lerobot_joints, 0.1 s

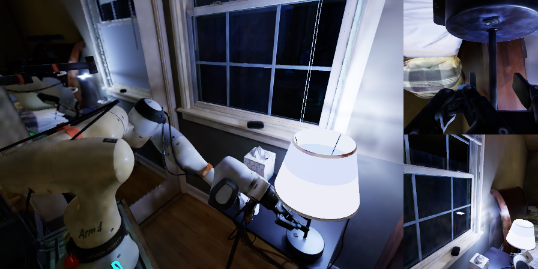R joints 58 91 -50 -122 75 188 37, 544 -262 100, 36 -82 -44, 92 40 0, 50. Camera 38 -446 686, 49 74 -46, 81 -58 -7
{"j1.pos": 58.1, "j2.pos": 90.8, "j3.pos": -50.1, "j4.pos": -122.1, "j5.pos": 74.6, "j6.pos": 187.9, "j7.pos": 37.4, "grip.pos": 57}

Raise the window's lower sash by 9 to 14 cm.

{"j1.pos": 60.0, "j2.pos": 88.8, "j3.pos": -50.1, "j4.pos": -124.2, "j5.pos": 74.9, "j6.pos": 187.0, "j7.pos": 36.9, "grip.pos": 57}
